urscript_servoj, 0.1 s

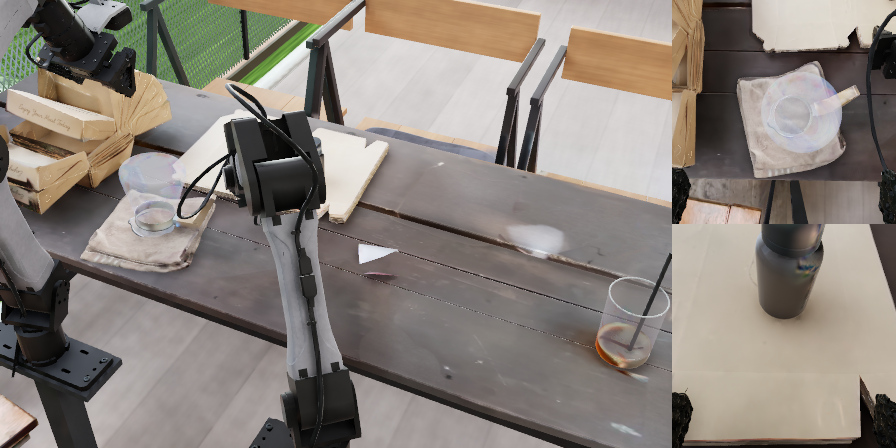R joints 41 128 84 -1 32 21, 477 67 50, 80 -1 -60, 6 -99 9, 93. L joints 13 78 100 -84 6 11, 280 278 313, 48 1 -88, -1 -100 -1, 94. Camera -534 -495 877, 71 33 -62, 43 -90 0
servoj([0.7163, 2.2325, 1.4697, -0.0209, 0.5499, 0.3678]) # right
rq_move(2) # right
servoj([0.2221, 1.3575, 1.7438, -1.4623, 0.1034, 0.2003]) # left
rq_move(0) # left

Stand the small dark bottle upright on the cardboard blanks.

servoj([0.7270, 2.1474, 1.4633, 0.0053, 0.6002, 0.3861]) # right
rq_move(0) # right
